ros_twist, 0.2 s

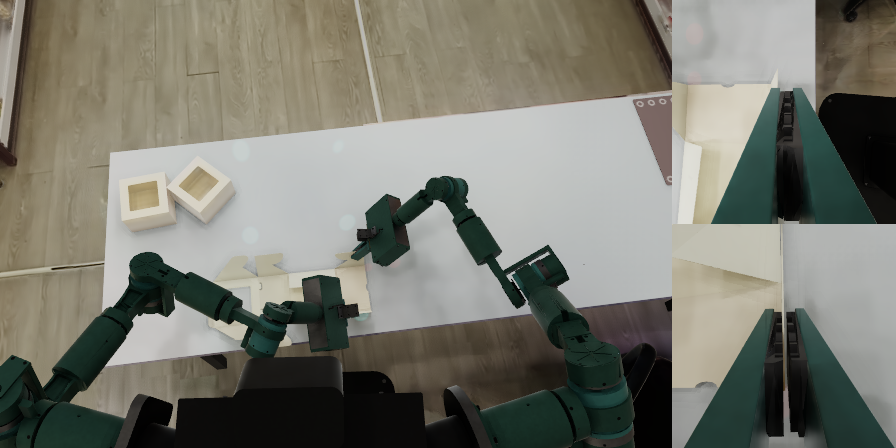R 430 -108 58, -22 58 -79, 97 7 -22, 3. L 251 -86 157, 18 -48 -86, -98 -12 -14, 0. Camera -43 -43 1385, 39 -1 -92, -2 -100 0

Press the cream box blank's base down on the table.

right_twist: {linear: {x: -0.003, y: 0.012, z: -0.001}, angular: {x: 0.00, y: 0.00, z: 0.05}}
right_gripper: {position: 0.000}
left_twist: {linear: {x: -0.001, y: -0.003, z: 0.002}, angular: {x: 0.00, y: -0.02, z: -0.01}}
left_gripper: {position: 0.000}
